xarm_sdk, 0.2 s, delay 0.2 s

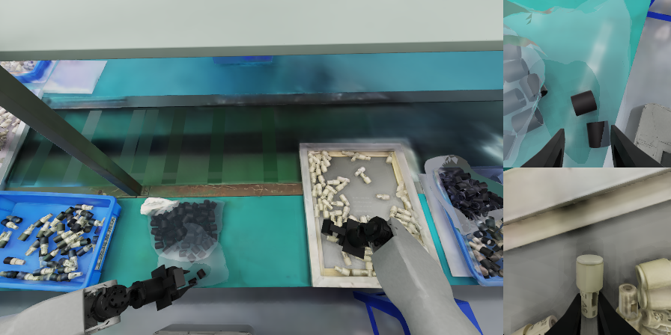R 515 -541 20, 6 20 -98, 95 -33 0, 13. L 403 -54 48, 22 -61 -76, -94 -34 0, 38. Camera 398 -261 806, 45 1 -89, -1 -100 -2
right.set_servo_cartesian([514.5, -541.3, 19.5, -179.8, -11.8, 70.9])
right.set_gripper_position(118)
left.set_servo_cartesian([402.8, -54.1, 47.6, -179.9, -40.5, -70.0])
left.set_gripper_position(358)

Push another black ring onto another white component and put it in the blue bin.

right.set_gripper_position(63)
left.set_servo_cartesian([403.7, -52.7, 47.4, -179.7, -40.4, -69.9])
left.set_gripper_position(361)
